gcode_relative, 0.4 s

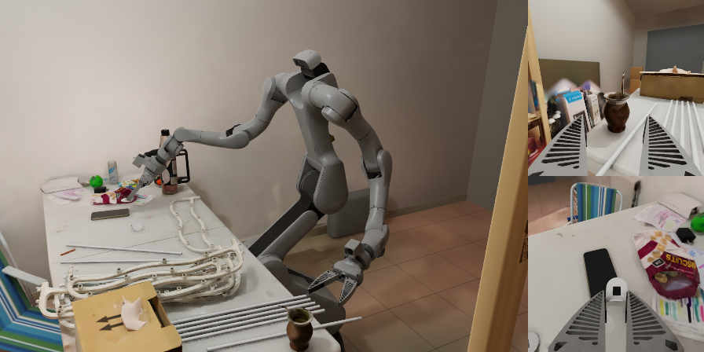R 520 -509 84, 60 -25 -76, -39 -92 0, 35. L 65 587 101, 86 49 -14, 49 -87 0, 98. Base. Camera 695 1648 941, -35 -87 -34, -93 37 0

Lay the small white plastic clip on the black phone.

T1 G91 G1 X0.0 Y0.0 Z0.0 A0.0 B0.0 C0.0 S31.0
T2 G91 G1 X0.0 Y0.0 Z0.0 A0.0 B0.0 C0.0 S99.5
M100 (base) 2.2 -19.1 2.1
